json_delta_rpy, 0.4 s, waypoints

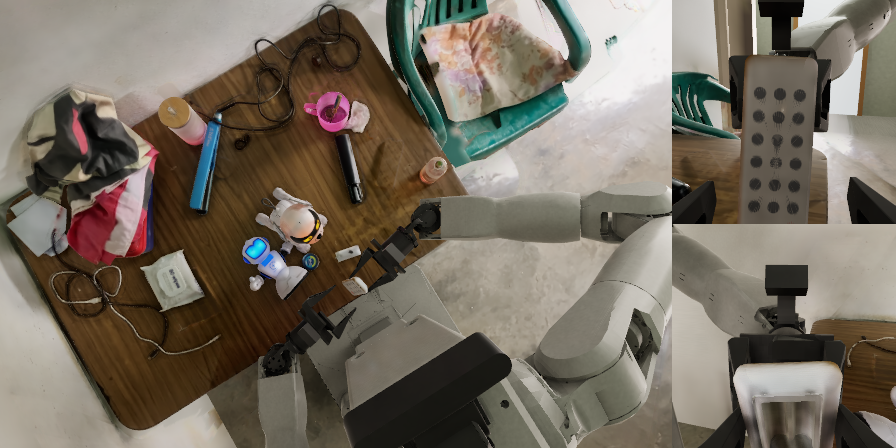R 245 -20 189, -21 98 3, 98 21 0, 45. L 231 34 156, 20 -97 17, -98 -20 0, 67. Camera 306 6 1314, 7 -4 -100, -52 -85 0

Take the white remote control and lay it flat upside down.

{"right": {"position": {"x": 0.1, "y": 0.0, "z": 0.1}, "grip": 0.00}, "left": {"position": {"x": 5.9, "y": -17.3, "z": 1.0}, "rotation": {"roll": -0.6, "pitch": 0.1, "yaw": 0.5}}}
